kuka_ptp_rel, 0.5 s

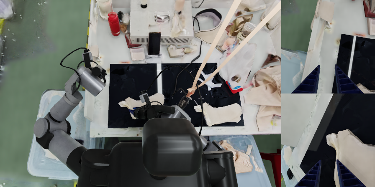R joints -17 -17 39 -114 -33 59 -63, 308 104 58, 35 71 -61, 45 -70 -56, 32. L joints -43 58 -16 -116 46 100 36, 469 291 216, 53 12 -84, 21 -98 0, 31. Camera 44 53 1224, 29 0 -96, -1 -100 0

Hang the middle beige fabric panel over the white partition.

R: PTP_REL {A1 10.95, A2 -12.15, A3 -3.40, A4 -20.25, A5 -9.46, A6 -0.65, A7 2.56}
R: GRIP(32.4)
L: PTP_REL {A1 -1.77, A2 4.11, A3 -4.17, A4 -0.01, A5 2.97, A6 -3.39, A7 -3.09}
L: GRIP(32.1)
